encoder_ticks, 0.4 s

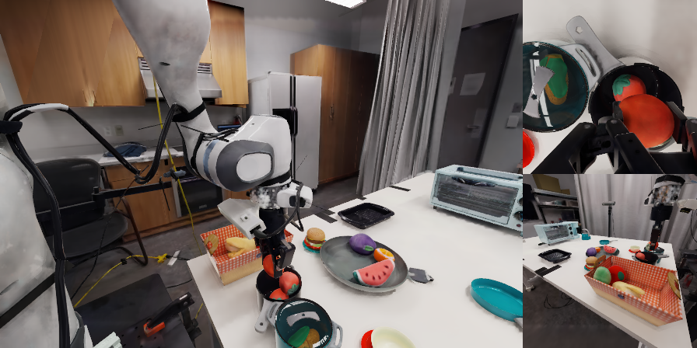R joints 6 1 -6 -158 1 160 6, 391 0 134, 0 0 -100, 12 99 0, 41. Camera 114 -322 486, 60 75 -28, 78 -63 -3
2120,2064,1976,250,2057,3864,2117,41

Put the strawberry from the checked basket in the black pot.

2112,2172,1992,279,2102,3944,2081,1
